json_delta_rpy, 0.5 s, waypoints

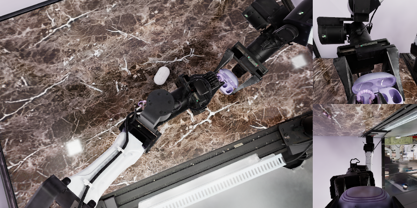R 213 -135 192, -32 88 -34, -94 -33 3, 65. L 222 -111 213, 15 -99 -7, -99 -15 -7, 27. Camera 126 91 766, 17 -7 -98, -37 -93 0

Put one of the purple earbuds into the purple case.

{"right": {"position": {"x": 0.0, "y": 0.1, "z": 0.2}, "rotation": {"roll": 0.1, "pitch": 0.0, "yaw": 0.0}, "grip": 0.63}, "left": {"position": {"x": 0.0, "y": -0.4, "z": 1.1}, "grip": 0.45}}
